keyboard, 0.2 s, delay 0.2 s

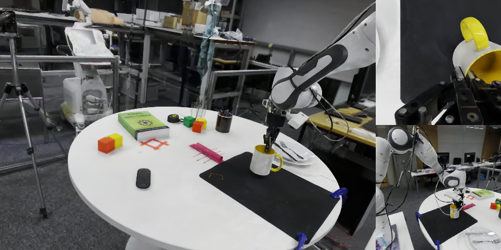R 393 441 918, 2 100 0, -62 1 -78, 5. Camera 547, 5 38 92, 99 -13 0

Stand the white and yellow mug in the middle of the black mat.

> d1 f15 s1 x5
